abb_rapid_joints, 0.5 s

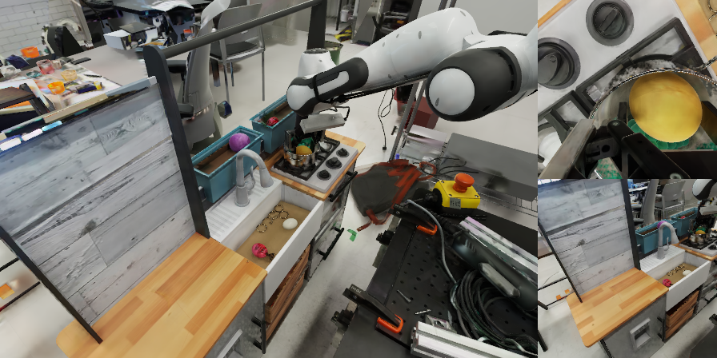R joints -21 79 -2 -46 3 127 8, 727 -283 75, 3 1 -100, 51 86 2, 69. Camera 299 471 686, 46 -60 -65, -79 -61 0
MoveAbsJ [-20.7,79.0,-2.1,-46.3,3.0,127.2,8.0], vmax, fine, tool0;
g_MoveTo 68.7;

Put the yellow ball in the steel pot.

MoveAbsJ [-20.5,64.0,-2.2,-62.1,2.8,127.8,7.6], vmax, fine, tool0;
g_MoveTo 69.4;
